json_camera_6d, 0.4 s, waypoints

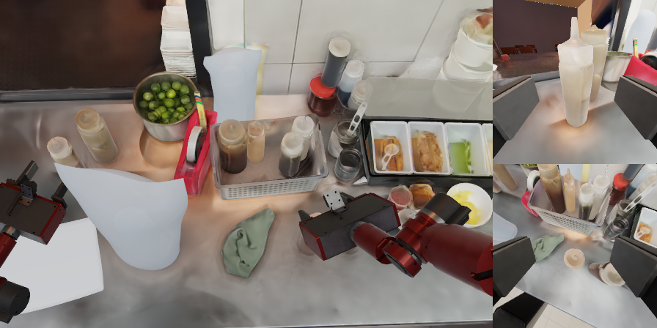R 152 88 1001, -25 -17 95, 91 -37 17, 78. L -446 24 1174, 34 -79 50, 94 31 -14, 78. Camera 1197, 0 -42 -91
{"right": {"position": [0.152, 0.088, 1.001], "rotation": [-0.322, -0.913, -0.252, 0.913, -0.370, 0.174], "gripper": 0.078}, "left": {"position": [-0.446, 0.024, 1.174], "rotation": [0.044, -0.520, -0.853, 0.938, 0.315, -0.144], "gripper": 0.078}}

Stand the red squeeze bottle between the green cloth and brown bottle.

{"done": true}
